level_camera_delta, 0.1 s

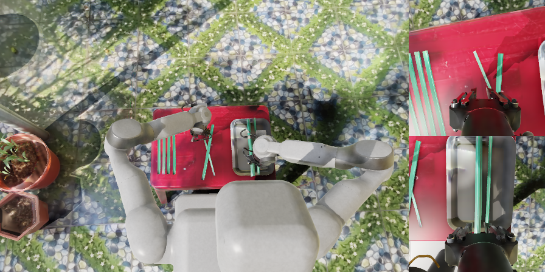R 222 1345 277, 0 100 -1, 100 0 6, 28. L -34 1395 420, 0 100 0, 99 0 -12, 24. Camera 1433, -1 96 29, 100 1 0

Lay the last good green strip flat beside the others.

R500500500500500500499 L516502499500502500501
